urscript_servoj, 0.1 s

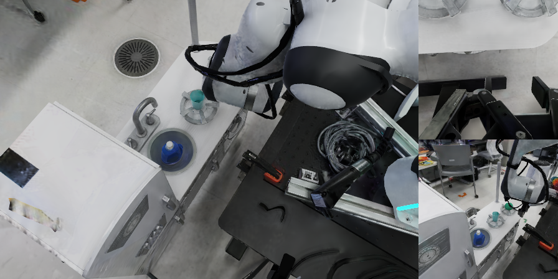R joints 19 62 -14 -117 84 179 105, 464 -103 116, 8 -18 -98, 5 -98 19, 54. Camera 283 408 1081, 20 -29 -94, -82 -57 0
servoj([0.3273, 1.0761, -0.2465, -2.0380, 1.4665, 3.1279, 1.8341])
rq_move(100)

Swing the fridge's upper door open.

servoj([0.3082, 1.0761, -0.2316, -2.0309, 1.4840, 3.1255, 1.7969])
rq_move(102)
